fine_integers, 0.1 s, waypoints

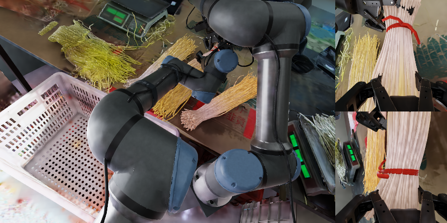R 518 -679 113, -73 -8 -68, 66 19 -73, 63. L 479 -555 101, 59 -37 -71, -79 -43 -43, 60. Camera 9 1 690, 42 -38 -83, -46 -87 17
51841,-67936,11253,-15335,-19195,7535,6306,47858,-55506,10107,-23464,16542,-11712,5999

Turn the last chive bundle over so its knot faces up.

51844,-67891,11321,-15327,-19210,7443,2518,47712,-55455,9256,-23434,16614,-11501,2051
